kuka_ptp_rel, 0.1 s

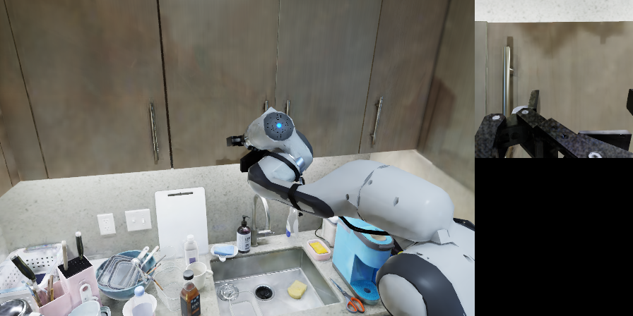R joints -28 3 6 -89 -34 155 37, 705 -298 709, 75 -55 -37, 59 81 -1, 88. Camera 101 422 982, 63 -70 -33, -75 -67 0

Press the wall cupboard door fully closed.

PTP_REL {A1 0.06, A2 -0.05, A3 -0.07, A4 -0.03, A5 0.01, A6 0.00, A7 -0.01}
GRIP(87.3)
